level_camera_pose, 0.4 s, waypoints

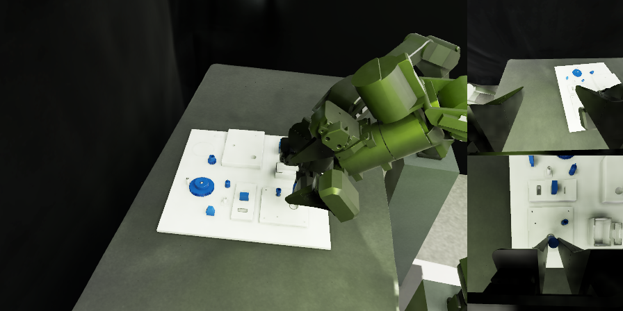R 147 616 617, -33 94 5, 13 -1 99, 13. L 97 406 429, -76 63 16, 21 -1 98, 86. Camera 693, 0 65 76, 100 0 0
R537654404467594505513499599013 L524601357424563516521499598086

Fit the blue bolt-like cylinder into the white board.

R537655404467594504513500599000 L524601357424563517521499598086
